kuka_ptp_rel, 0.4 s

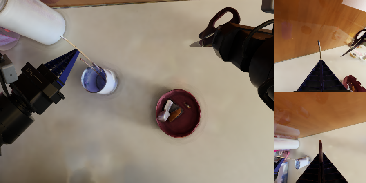R joints -25 -42 -4 -114 -62 80 -52, 464 -200 236, 58 44 -69, -3 -83 -56, 6. L joints -1 40 -17 -115 69 19 103, 435 108 193, 75 -62 -22, -53 -77 36, 2. Camera 303 -200 861, 7 24 -97, 2 -97 -24

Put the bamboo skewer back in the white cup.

R: GRIP(0.0)
L: PTP_REL {A1 -0.03, A2 0.08, A3 -0.01, A4 -0.01, A5 0.09, A6 0.03, A7 0.06}
L: GRIP(28.2)
